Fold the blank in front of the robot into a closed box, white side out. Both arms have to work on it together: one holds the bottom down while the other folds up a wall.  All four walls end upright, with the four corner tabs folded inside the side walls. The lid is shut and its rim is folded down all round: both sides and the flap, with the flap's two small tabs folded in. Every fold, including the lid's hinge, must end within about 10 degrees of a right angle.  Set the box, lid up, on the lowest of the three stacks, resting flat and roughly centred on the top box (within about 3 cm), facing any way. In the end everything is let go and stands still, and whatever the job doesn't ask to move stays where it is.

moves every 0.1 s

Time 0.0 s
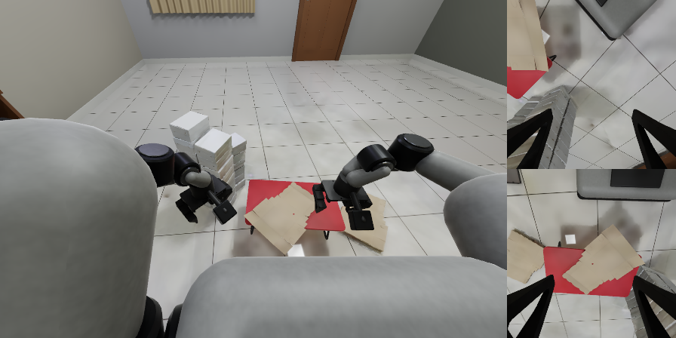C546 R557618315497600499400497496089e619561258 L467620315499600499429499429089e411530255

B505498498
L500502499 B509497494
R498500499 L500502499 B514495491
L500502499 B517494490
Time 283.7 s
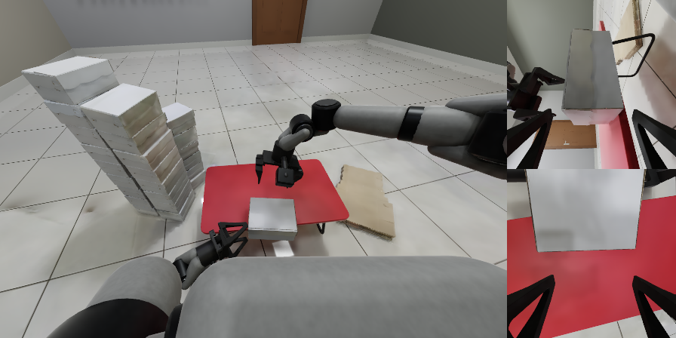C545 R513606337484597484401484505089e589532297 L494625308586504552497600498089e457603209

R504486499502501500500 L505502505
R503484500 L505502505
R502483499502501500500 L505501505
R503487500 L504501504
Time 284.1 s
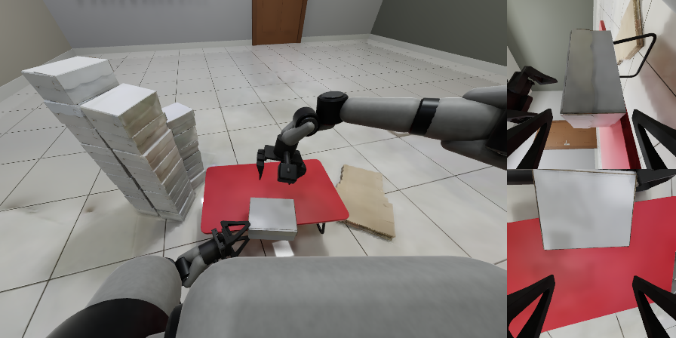C545 R514601337483598486401484506089e591528295 L495625309586504552497600498089e457603210

R507491497501501500500 L504501504
R511494495501501500500 L504501504
R513494494502502500500 L505501504
R514495493 L505501504
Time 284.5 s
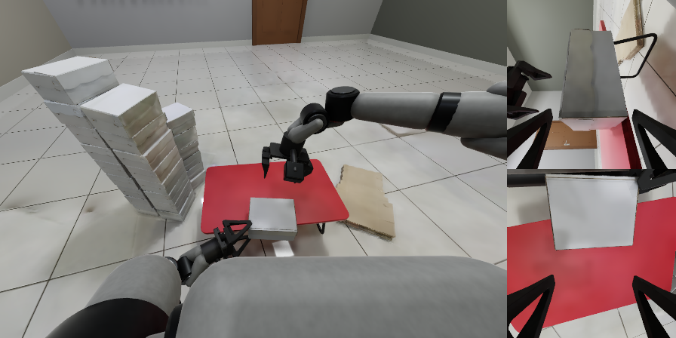C545 R518598335483598488402484507089e594525291 L496625309586504552497600498089e458603210

R513495492 L505501505
R514495494501501500500 L505502505
R513495493502501501500 L505501504
R512495492 L504501504
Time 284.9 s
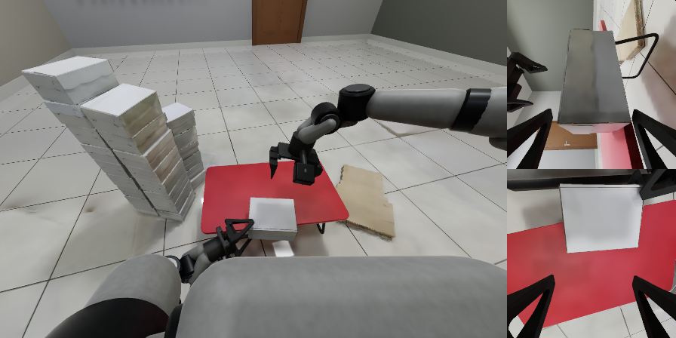C545 R522595332482598490402483508089e598522287 L498625310586504551496600498089e458604211

R513496493 L503501503500499500495
R514496494502501500500 L502500503501499500495
R514496492 L502501502500500500495
R514496492 L502500501500500500495
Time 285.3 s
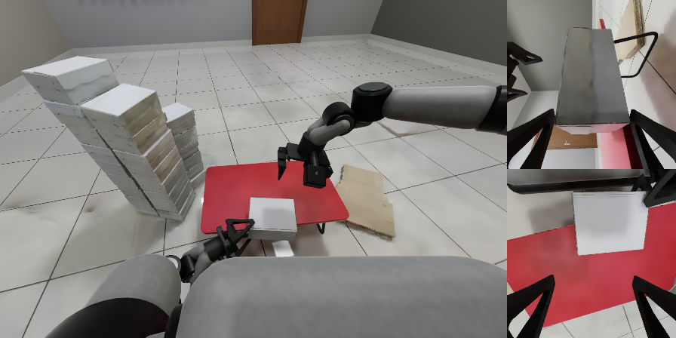C545 R527593330482598492402482509089e602519282 L498625311585504552496600499083e459604211

R514496494502501500500 L502499501500500500495
R513496492e511498485 L501500501500500500495
R514496493e510498485
R514497494501501500500 L501499501
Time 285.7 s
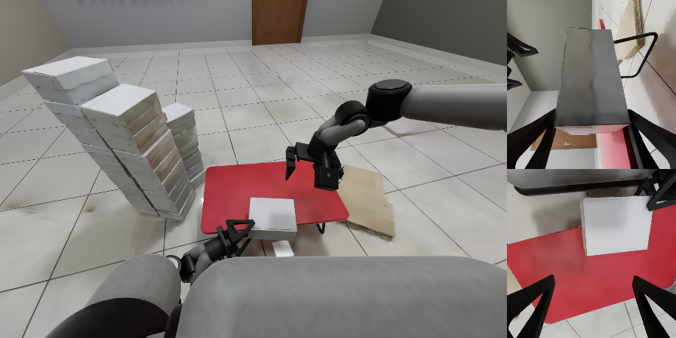C545 R532591327481598494402482510089e605516276 L498625311585505552496600498076e459604211

R515498493502501500500 L500499501500500500495
R514496492 L500500501500500500495
R514496491 L500501500500500500495
R514495493502501500500 L500501500500500500495
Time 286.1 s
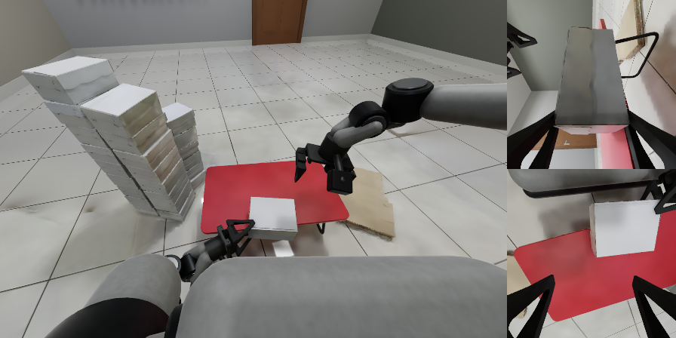C545 R537590324481598496402481511089e608514271 L498625311585504552496600498069e459604211

R513496493 L500501500500500500495
R514497492 L500501500500500500495
R514496492501500500500 L500501500500500500495
R513496492502500500500 L500501500500500500495
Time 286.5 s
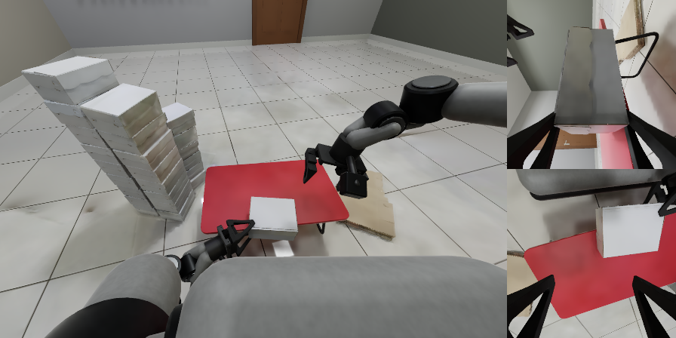C545 R542588321480598498403480512089e609511265 L498625311585504552496600498068e459604211

R514496493 L500501500500500500508
R514496492502501500500
R513496492
R513496492
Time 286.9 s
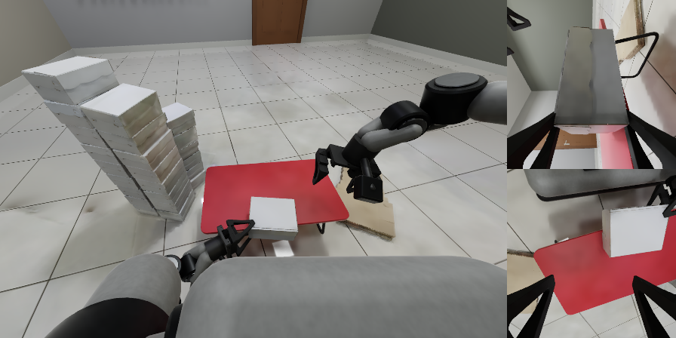C545 R547586319480598500403480513089e611508258 L498625311585504552496600498068e459604211

R514496493501500500500
R514496492502500500500
R514496491
R513496492502501500500
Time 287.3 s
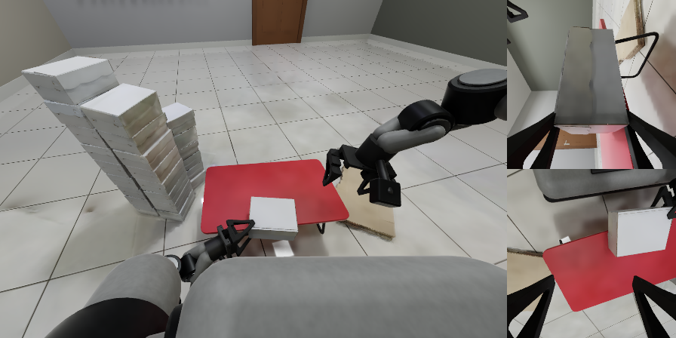C545 R552584316479598502403479513089e611506252 L498625311585504552496600498068e459604211

R508498495
R503500497
hold
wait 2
L500496501
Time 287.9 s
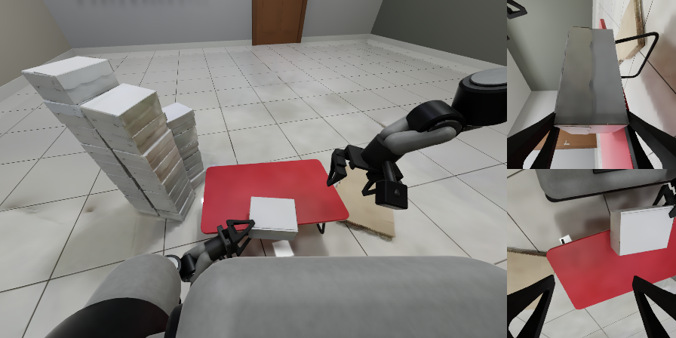C545 R554583315479598503403479514089e611505250 L498625311585504552496600498068e459604211

L499492502
L499490502
L499495501
L499496502
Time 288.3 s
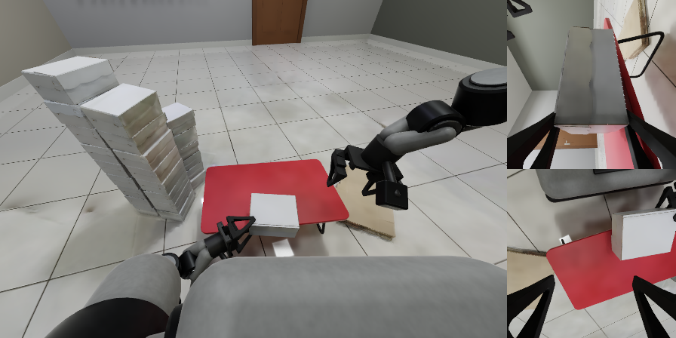C545 R554583315479598503403479514089e611505250 L499621312585504552497600498068e459604211

L498495503
L497494505501500499500e505504505
L498494505e506504505
L498496505
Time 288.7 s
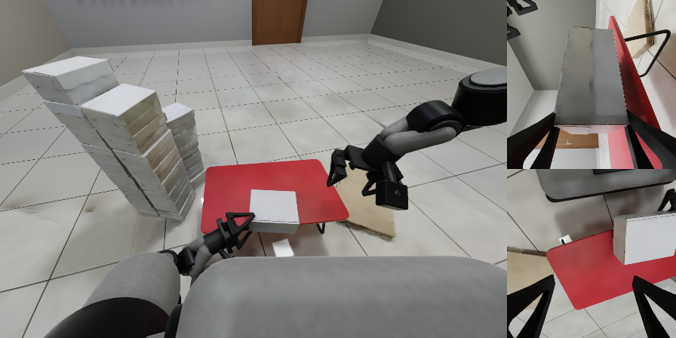C545 R553583315479598503403479514089e611505250 L498619314585502552498600499068e460605212

L498497504
L498497503
L498498503501500500500
L498498503
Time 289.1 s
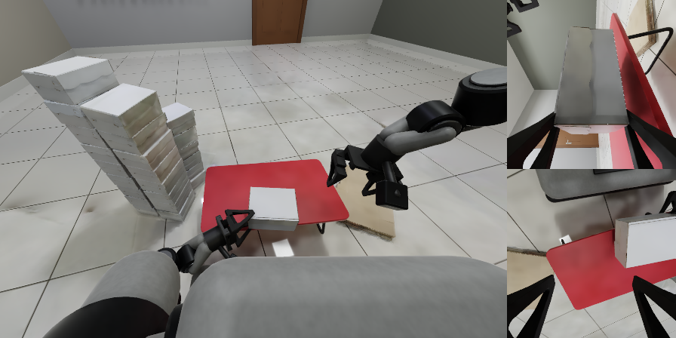C545 R553583315479598503403479514089e611505250 L498617315585502552498600499068e459605213

L498497503
L498498503500500499500
L497498503
L498498503
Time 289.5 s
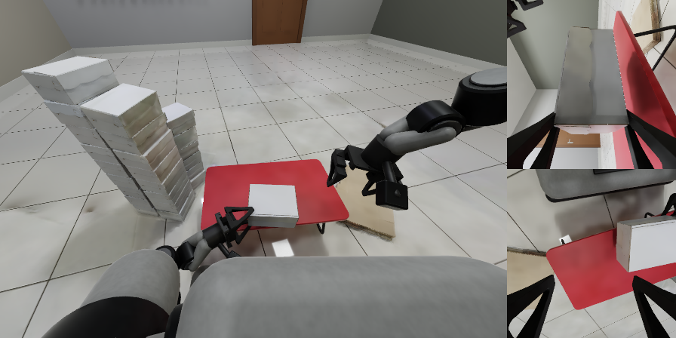C545 R553583315479598503403479514089e611505250 L498615316585501552499600500068e459605214

L498498502
L498498502501501500500
L498499503
L498499502
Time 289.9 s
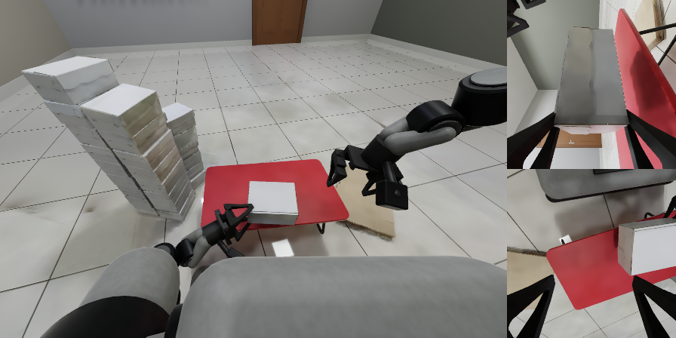C545 R553583315479598503403479514089e611505250 L498613317585500552499600501068e459605215

L498502500
L498503499
L499503499
L499503499
L499502499
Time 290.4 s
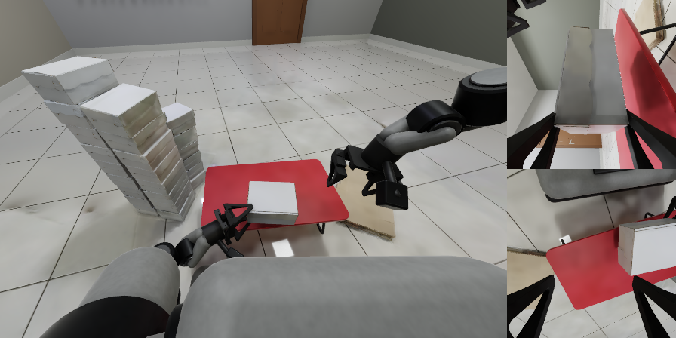C545 R553583315479598503403479514089e611505250 L497613317585500552499600501068e459606216

L499502500
hold
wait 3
L501485518
L501470536
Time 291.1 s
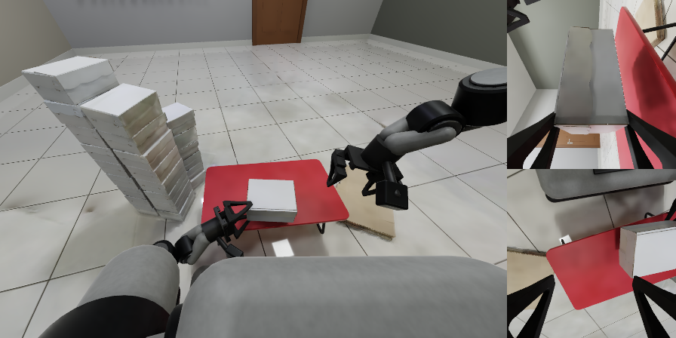C545 R553583315479598503403479514089e611505250 L497613319585500552500600500068e458606217

L501463548501498500500
L503464548
L499476542500495500500
L495483538500492501500
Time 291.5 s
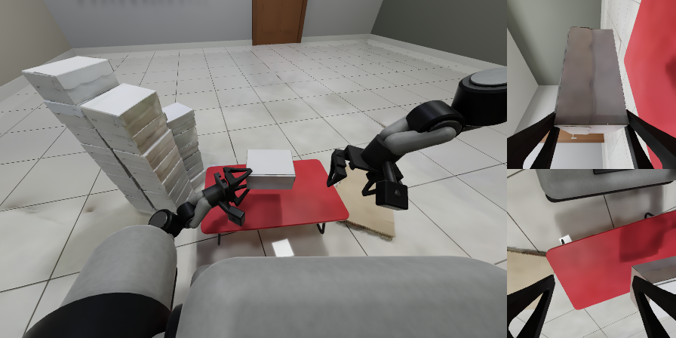C545 R553583315479598503403479514089e611505250 L496598339582500557499600501068e451607232

L494486534500491500500
L497491523500494499500
L495489524500493499500
L494490529499491499500
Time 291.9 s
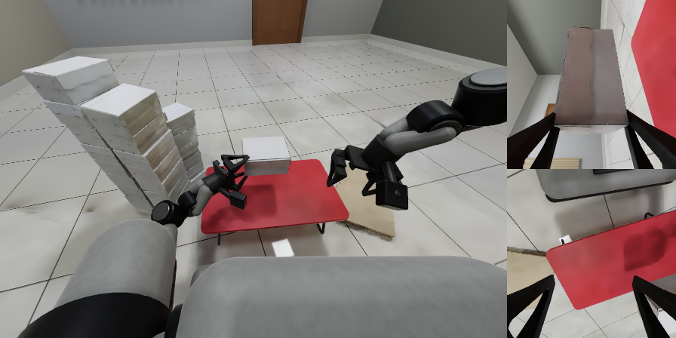C545 R553583315479598503403479514089e611505250 L493594349576500565499600501068e453607237

L492486536500490499500
L496490525501493499500
L495491524500493500500
L493490529500490500500
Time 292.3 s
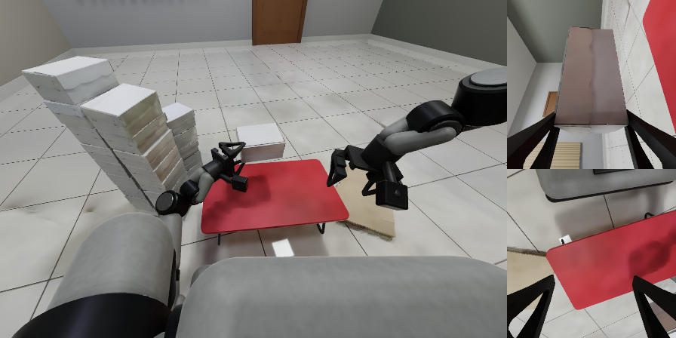C545 R553583315479598503403479514089e611505250 L490589360568500573499600501068e455608243

L491487536500488500500
L495489524500493499500
L493491524500492499500e503499514
L490491529500489499500
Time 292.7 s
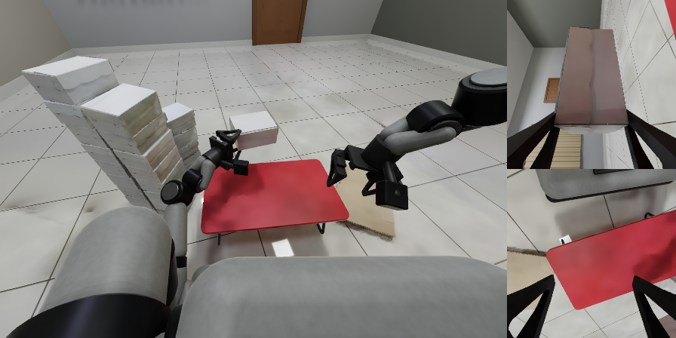C545 R553583315479598503403479514089e611505250 L486586371558501581498600500068e458608250

L489487534500488499500
L493488523501492499500
L492490523501491499500
L489491528500488499500
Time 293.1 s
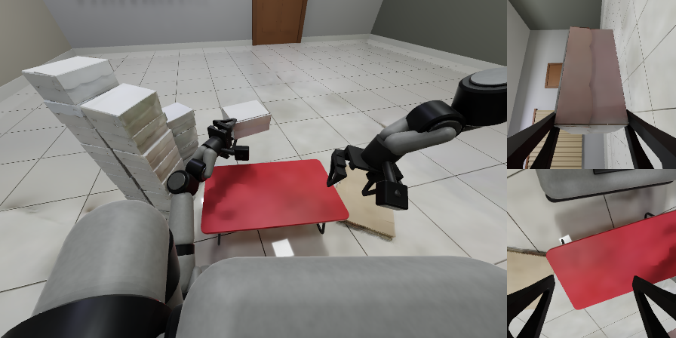C545 R553583315479598503403479514089e611505250 L482582380548500588498600501068e460607255

L487488532500487499500
L486485531501486499500
L484487531500485499500
L487490525500487499500e506496516
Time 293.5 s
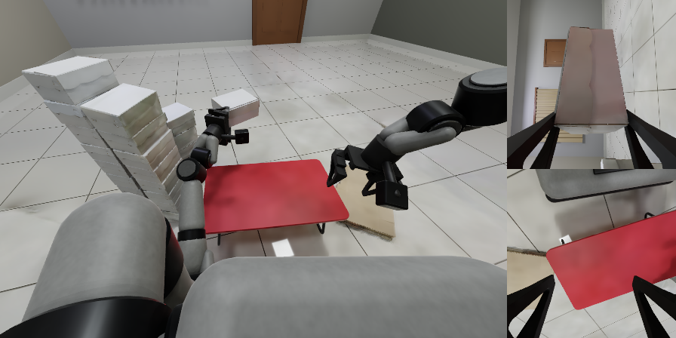C545 R553583315479598503403479514089e611505250 L475577394527500596499600500068e466605264

L485489524501486499500e505495516
L481489525501484500500
L486492518501488500500
L487489516501488499500
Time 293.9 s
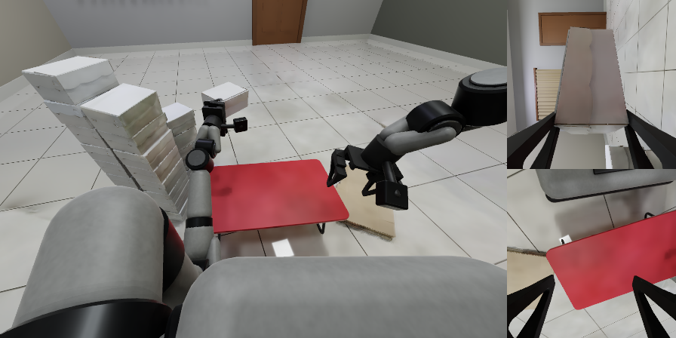C545 R553583315479598503403479514089e611505250 L467574402509500600499600500068e468603270

L479491518501483499500
L475490518501480499500
L477489515501480499500
L475490511501480499500
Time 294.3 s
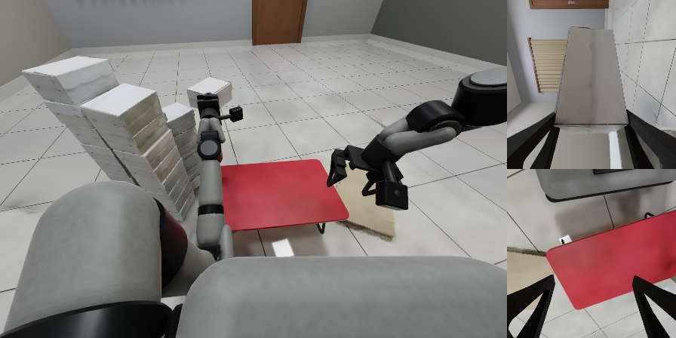C545 R553583315479598503403479514089e611505250 L457572408484501599499600499068e473600276

L475491508502481499500
L475492503502481500500
L473494500501480500500e508490514
L472495496501480499500e505490513
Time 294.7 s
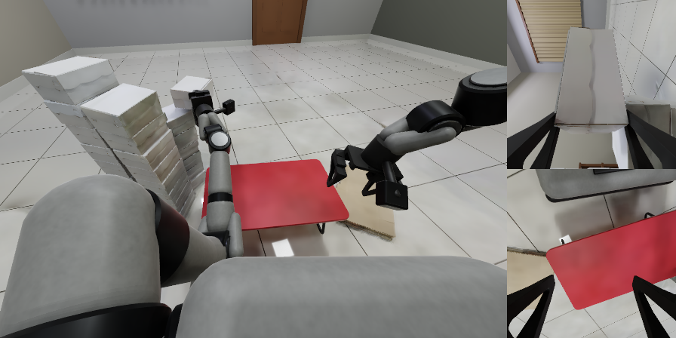C545 R553583315479598503403479514089e611505250 L444570409454500589500600499068e478595282

L473495493501480500500
L476495491501482500500
L478496491501485500500
L479497491501487500500
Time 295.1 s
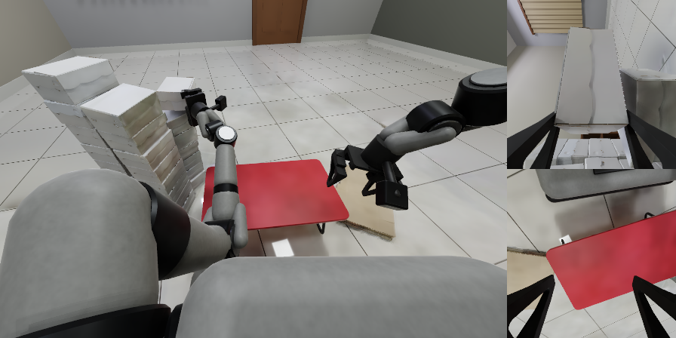C545 R553583315479598503403479514089e611505250 L435569406435500576499600500068e480591287

L484498492501489500500e492495507
L489498493501492500500e489497505
L491497494501494501500
L493500495500495500500
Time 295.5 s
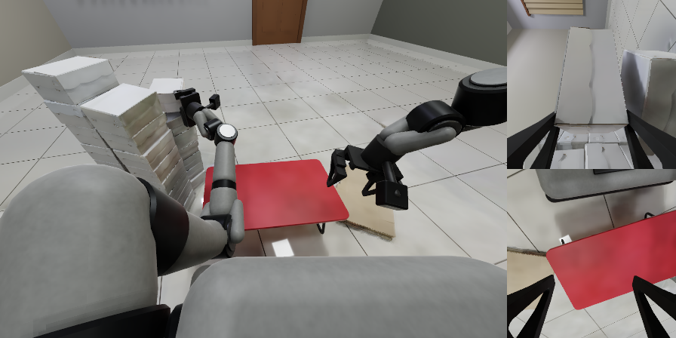C545 R553583315479598503403479514089e611505250 L430569403427500568500600501068e478590289

L494501496500495500500
L495499496500496500500e490499503
L495499496500496500500e488499502
L495499497500497501500
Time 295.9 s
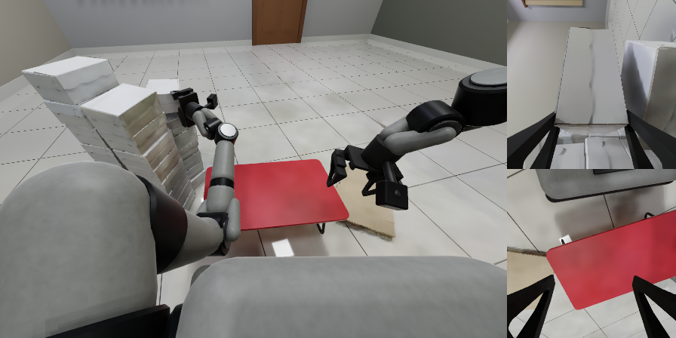C545 R553583315479598503403479514089e611505250 L427569401423500564500600500068e476589290

L496500497500497500500
L497501497
L498500498
Le495500501
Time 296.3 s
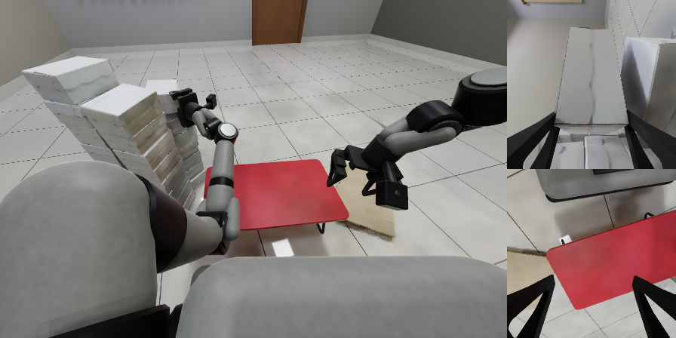C545 R553583315479598503403479514089e611505250 L426569401422500563500600500068e476588290

Le495500501
hold
hold
hold
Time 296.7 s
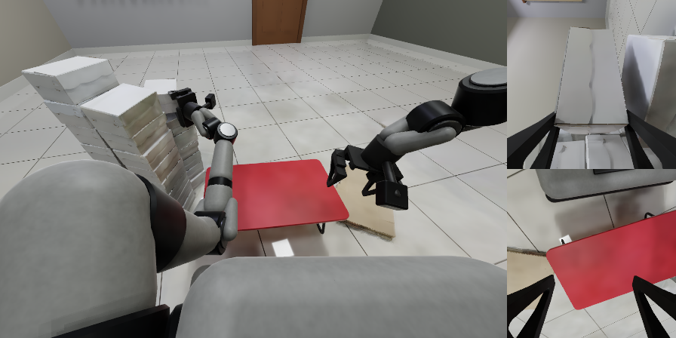C545 R553583315479598503403479514089e611505250 L426568401422500563500600500068e475588290

L501502500
hold
hold
hold
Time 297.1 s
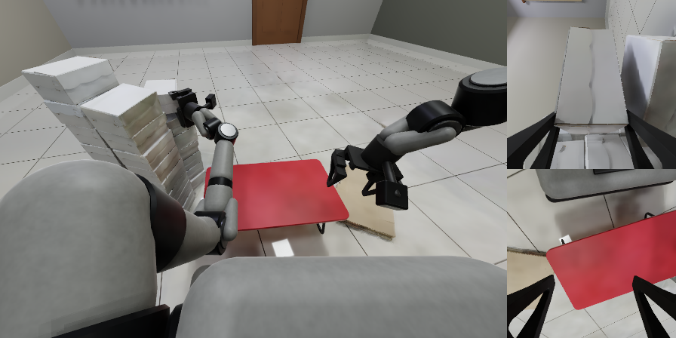C545 R553583315479598503403479514089e611505250 L426569401422500563500600500068e475588290

hold
L498505501
L497510503
L497509502
L497508501
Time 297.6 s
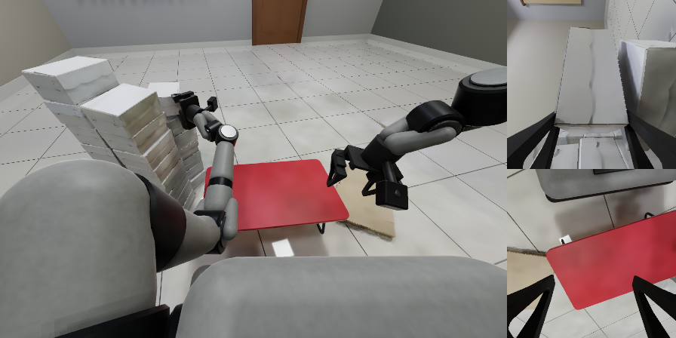C545 R553583315479598503403479514089e611505250 L427571402423500564500600500068e475588290

L495507500
L495509501
L496508501
L497505500
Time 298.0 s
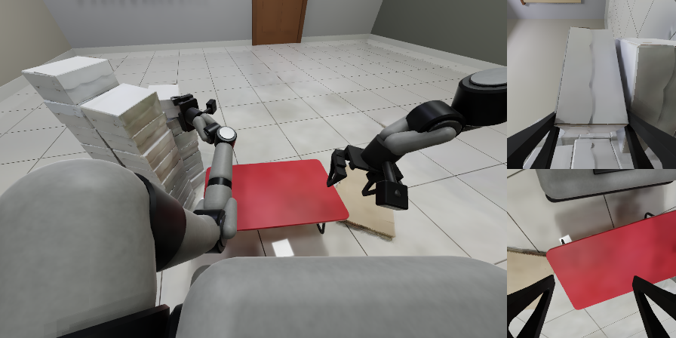C545 R553583315479598503403479514089e611505250 L426574402423500563500600500068e474588291

L498504500
L498504500
L498506500
L499506499
